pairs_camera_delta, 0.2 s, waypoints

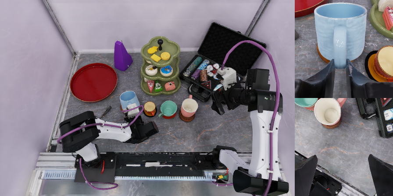R 313 13 765, -32 -10 94, 83 -51 22, 86. L -81 76 963, -26 -71 65, 95 -29 7, 16. Camera 954, -3 -49 -87

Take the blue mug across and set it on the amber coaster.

R: position x=+6 y=+9 z=+6 rotation rx=-2.0 ry=-1.0 rz=-0.4 grip=+1 | L: position x=-5 y=+21 z=+24 rotation rx=-5.1 ry=-0.9 rz=+2.1 grip=-16
